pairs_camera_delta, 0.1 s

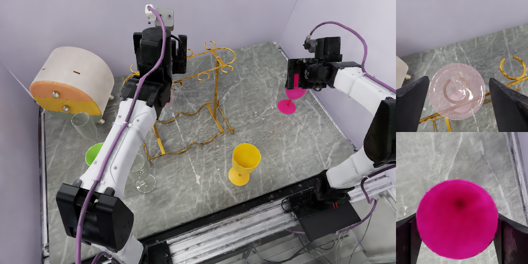R 373 -179 910, -4 -21 98, 100 -5 3, 82. L -101 -218 693, -7 -70 71, 99 0 11, 77. Camera 833, 0 -51 -86

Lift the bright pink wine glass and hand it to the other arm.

R: position x=-1 y=-11 z=-23 rotation rx=-0.3 ry=-0.3 rz=+0.1 grip=-41 | L: position x=-2 y=-2 z=-17 rotation rx=+1.6 ry=+0.5 rz=-0.3 grip=-1
